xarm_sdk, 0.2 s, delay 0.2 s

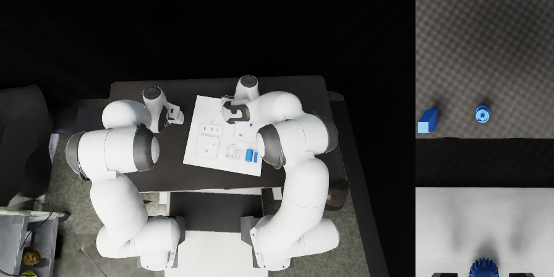R 590 -134 34, 0 1 -100, -17 -99 -1, 34. L 518 247 65, -1 -1 -100, -18 -98 1, 32. Camera 48 29 1173, 32 0 -95, 0 -100 0
right.set_servo_cartesian([590.0, -134.2, 33.8, -179.6, -0.1, -9.9])
right.set_gripper_position(367)
left.set_servo_cartesian([518.0, 246.6, 65.1, 179.6, 0.3, -10.3])
left.set_gripper_position(349)

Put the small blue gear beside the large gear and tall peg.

right.set_servo_cartesian([587.7, -134.3, 33.8, -179.6, 0.1, -10.3])
right.set_gripper_position(0)
left.set_servo_cartesian([518.1, 246.6, 65.2, 179.6, 0.3, -10.2])
left.set_gripper_position(350)
